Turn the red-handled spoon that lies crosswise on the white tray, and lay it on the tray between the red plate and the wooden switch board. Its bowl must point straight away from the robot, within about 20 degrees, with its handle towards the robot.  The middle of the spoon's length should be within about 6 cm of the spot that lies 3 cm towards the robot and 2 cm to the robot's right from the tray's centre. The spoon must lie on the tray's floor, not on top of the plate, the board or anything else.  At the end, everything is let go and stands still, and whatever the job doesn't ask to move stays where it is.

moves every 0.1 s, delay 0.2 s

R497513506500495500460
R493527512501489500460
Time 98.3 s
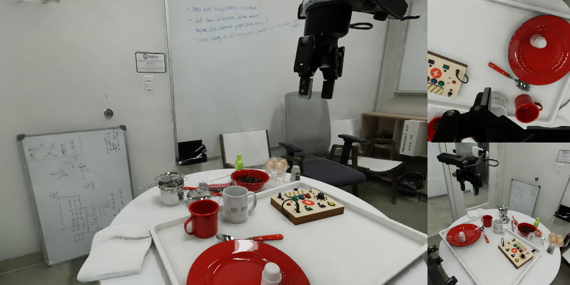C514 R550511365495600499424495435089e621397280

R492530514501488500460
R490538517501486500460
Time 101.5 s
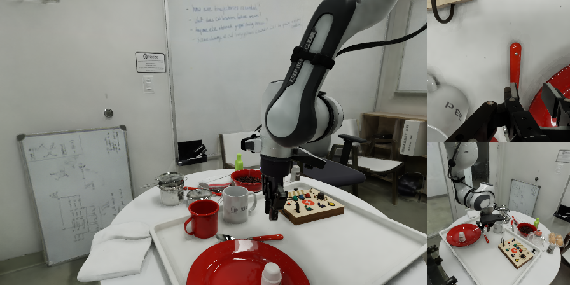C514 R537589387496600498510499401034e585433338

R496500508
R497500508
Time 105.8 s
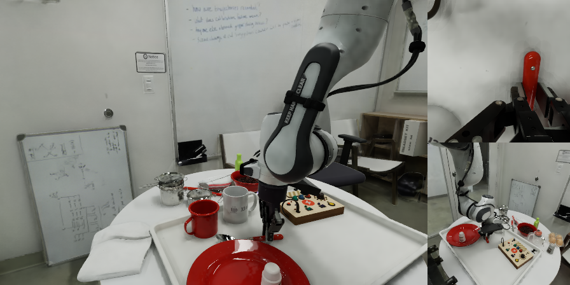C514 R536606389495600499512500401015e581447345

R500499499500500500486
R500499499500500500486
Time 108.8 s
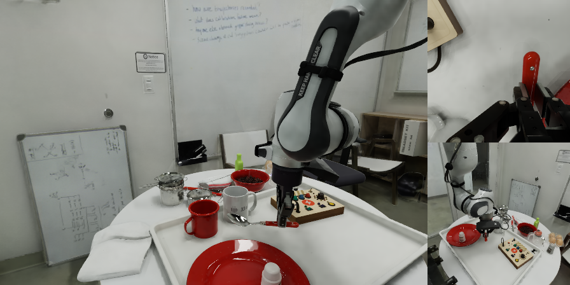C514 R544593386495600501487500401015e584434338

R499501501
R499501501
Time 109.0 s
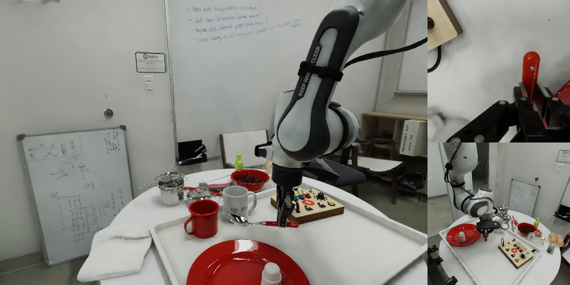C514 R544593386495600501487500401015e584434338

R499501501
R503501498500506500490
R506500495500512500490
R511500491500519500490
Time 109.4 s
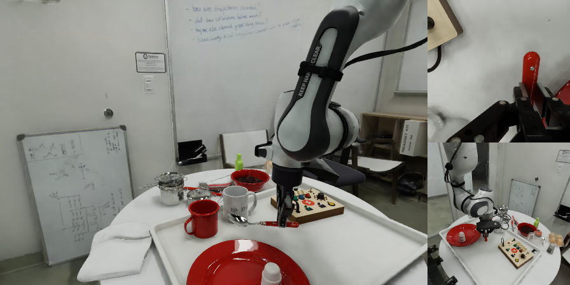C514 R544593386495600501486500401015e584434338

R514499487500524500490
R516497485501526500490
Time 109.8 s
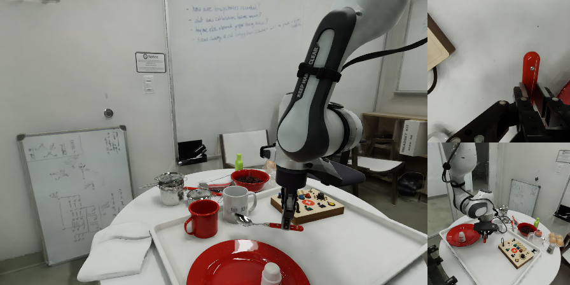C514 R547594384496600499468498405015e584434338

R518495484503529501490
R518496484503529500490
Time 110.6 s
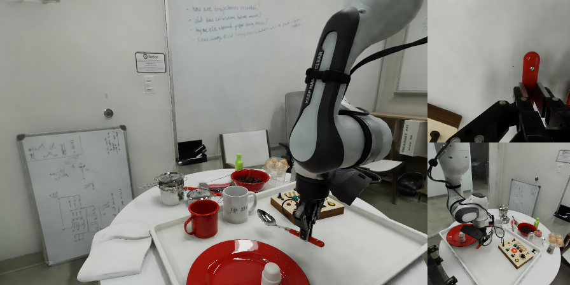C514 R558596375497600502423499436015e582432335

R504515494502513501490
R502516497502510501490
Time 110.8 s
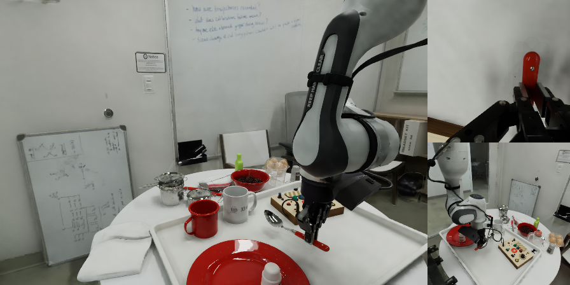C514 R560598374498600502418500443015e581433335

R500515499502507501490
R499515501502506501490
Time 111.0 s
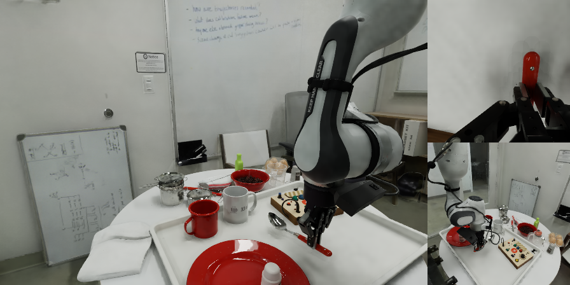C514 R561600372499600502416500446015e581434336

R498515502502505502490
R496515503502505502490
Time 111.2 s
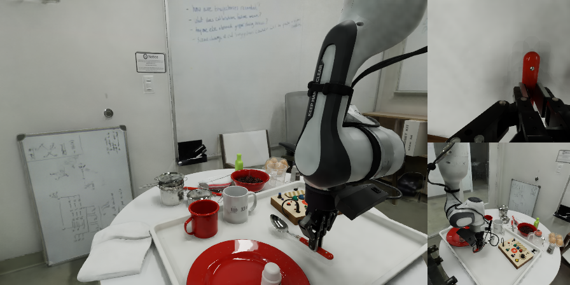C514 R562601372499600502415500447015e580435337

R496516504502505502490
R496515504502505502490
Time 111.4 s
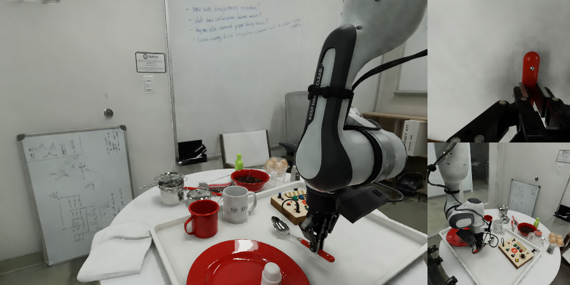C514 R562602371499600502415501448015e580436337

R495512505502504502490
R495510505502504502490
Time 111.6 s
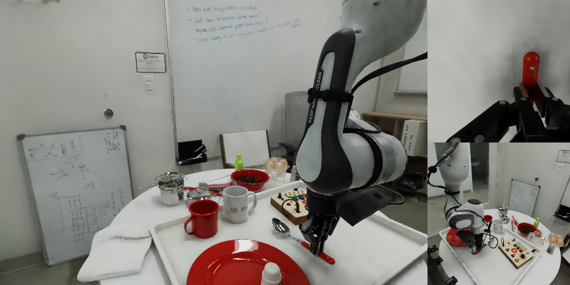C514 R562603371499600502414501449015e580438338

R494508505502504502490
R494506505502504502490
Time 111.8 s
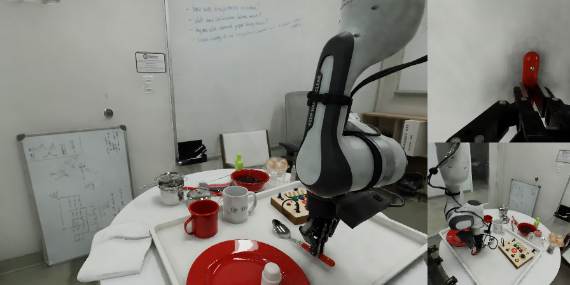C514 R562604371499600502414501449015e579438338

R495506504502503502490
R495506504502503502490
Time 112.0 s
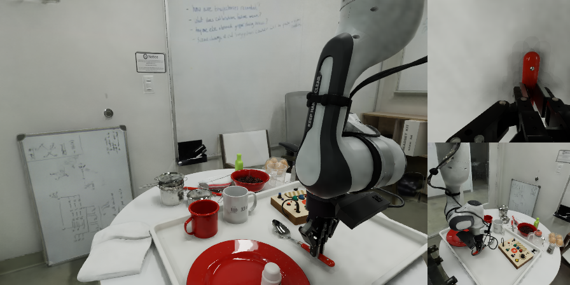C514 R562604371499600503414501449015e579439338

R496506503502503502490
R498505502
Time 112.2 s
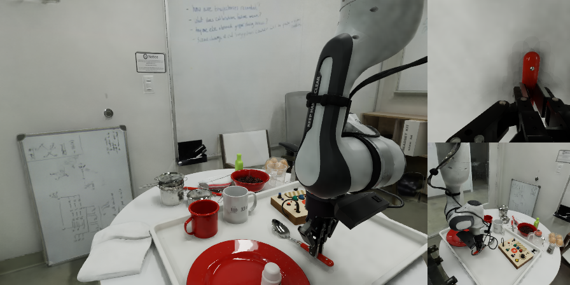C514 R561605372499600504413501450015e579439339

R499503502
hold
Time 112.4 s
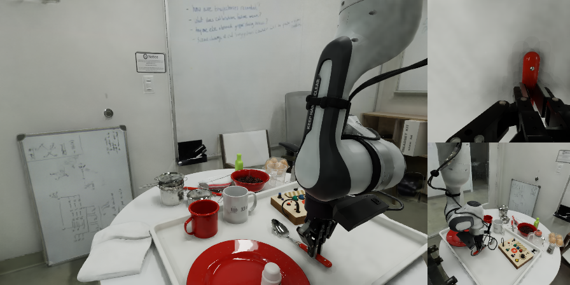C514 R561606372498600505412500452015e580440340

hold
hold
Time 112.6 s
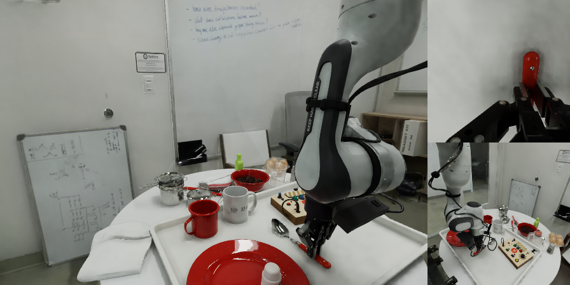C514 R561606372497600505412500453015e580441340

hold
hold
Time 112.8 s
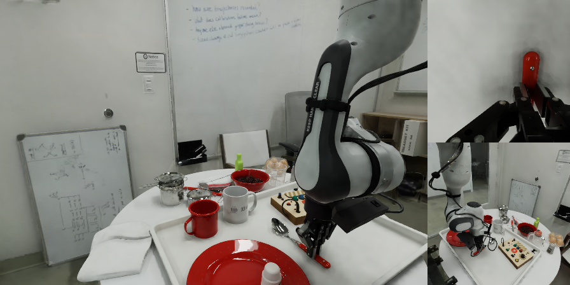C514 R561606373497600505412500453015e580441340

R500499499500499500540
R500498499500499500540
R501496499500499500540
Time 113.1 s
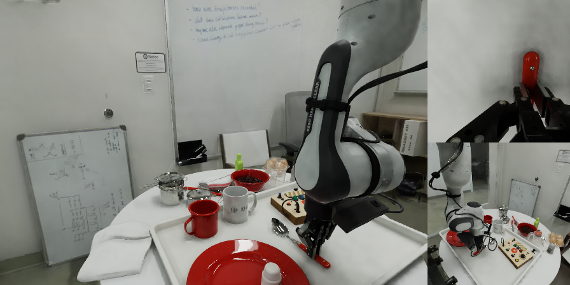C514 R561606373497600505412500452021e580441340

R501495498500499500540
R502486497500500500540
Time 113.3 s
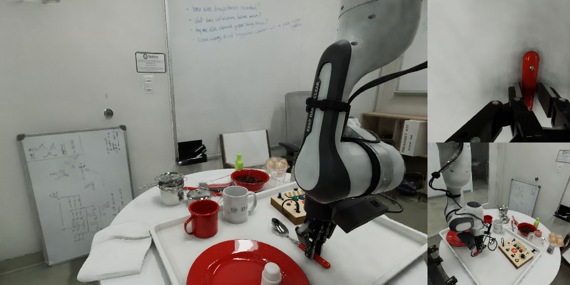C514 R560606373497600505412500452036e580441340

R503477496500500500540
R504455494500500500533
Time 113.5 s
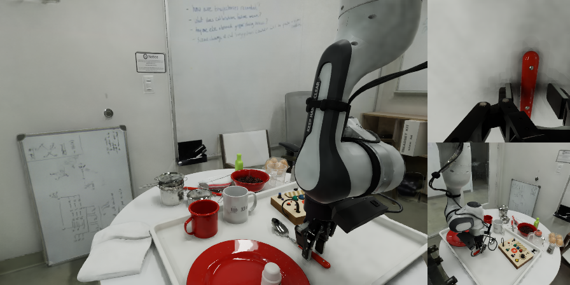C514 R560606373497600505412500452055e580441340

R507435490499500500524
R509420485498500499514
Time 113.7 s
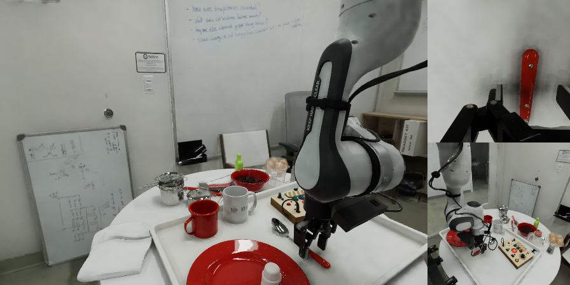C514 R560604373497600506412500452075e581438339

R511411481
R509430480
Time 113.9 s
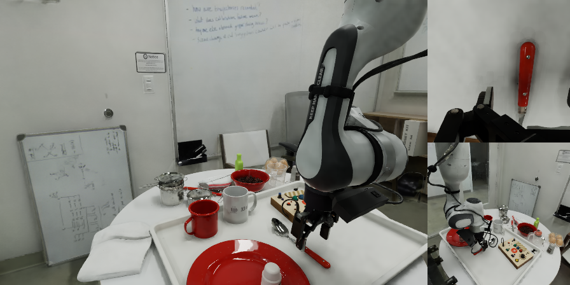C514 R560596374496600506412500452089e583432335

R507452480
R507474481
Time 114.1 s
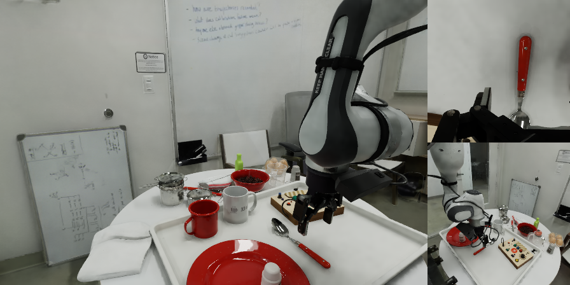C514 R561585374497600506412500452089e585423328

R509488485
R508494488
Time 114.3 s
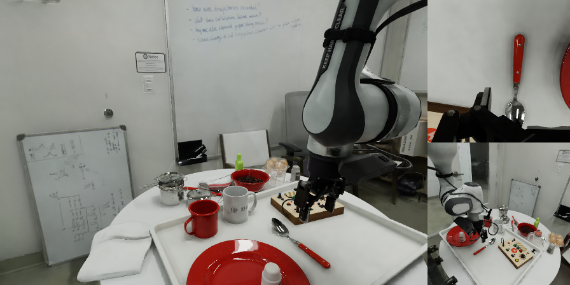C514 R561580372496600506412500452089e586419324

R506495491
R503493493
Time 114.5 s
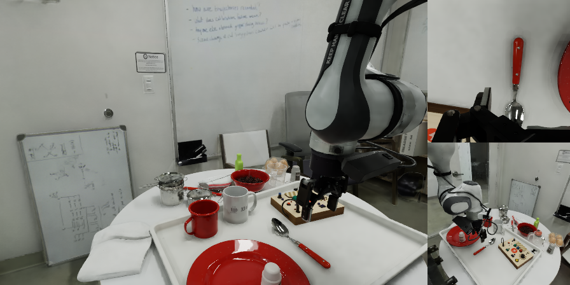C514 R562580371497600505412500452089e587418323

R500493495
R499494497
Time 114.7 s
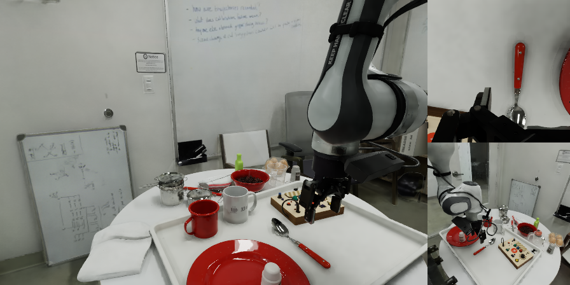C514 R563580370498600504412500452089e587417322

R499497499
hold
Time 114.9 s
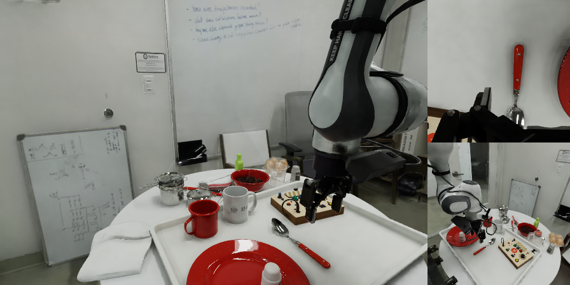C514 R562578369498600504412500452089e587416321

hold
R501502501
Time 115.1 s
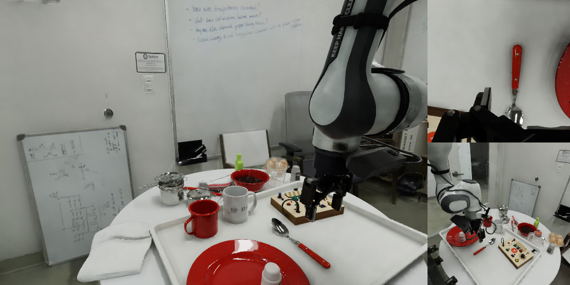C514 R562578369497600504412500452089e588416321

R500502501
R500502501
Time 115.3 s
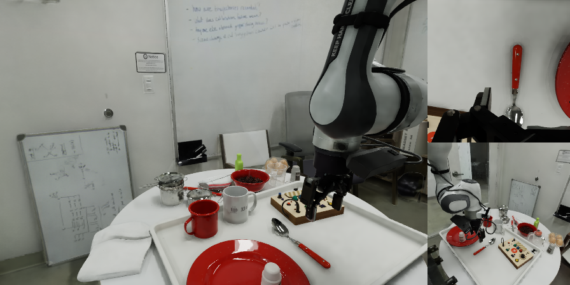C514 R563578369498600504412500452089e588416321

R500502501
R500502501
R500502501
R500502501
R500502501
R500502501
R500502501
R500502501
R500502501
R500502501
R499501502
R499501502
R499500502
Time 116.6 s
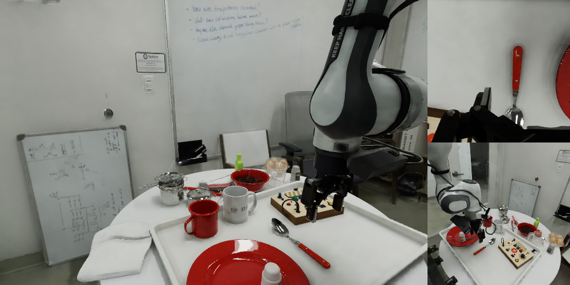C514 R563578369498600504412500452089e587416321

R499500502
R498500502
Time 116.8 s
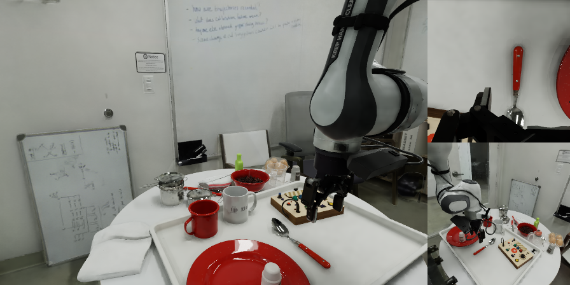C514 R563578369498600504412500452089e587416321

done
